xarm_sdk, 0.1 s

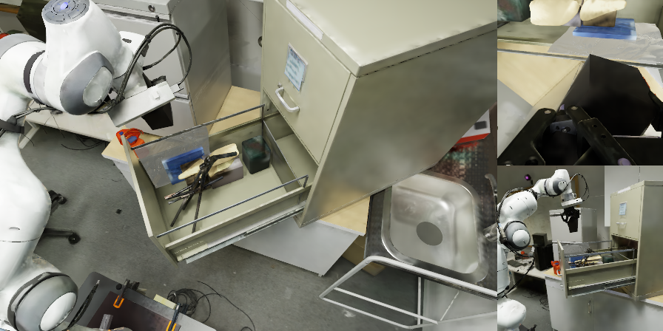R 572 -2 548, 31 6 -95, -72 67 -19, 60. Camera 168 -448 1099, 51 22 -83, 39 -92 -1
arm.set_servo_cartesian([571.7, -1.5, 548.4, -168.4, 14.7, -130.0])
arm.set_gripper_position(565)

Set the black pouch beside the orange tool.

arm.set_servo_cartesian([578.5, 33.1, 555.3, -166.6, 15.4, -134.3])
arm.set_gripper_position(191)
